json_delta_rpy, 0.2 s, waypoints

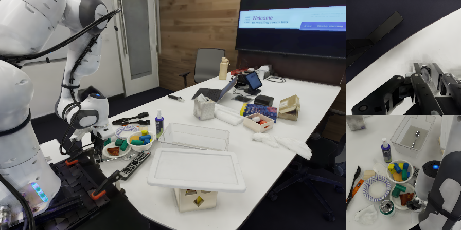R 288 228 16, -13 12 -98, 66 75 1, 22. Camera 0 -570 635, 65 62 -44, 69 -73 -1

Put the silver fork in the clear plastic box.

{"arm": {"position": {"x": -9.9, "y": -7.8, "z": 25.1}, "rotation": {"roll": -0.1, "pitch": 0.3, "yaw": -0.1}, "grip": 0.00}}
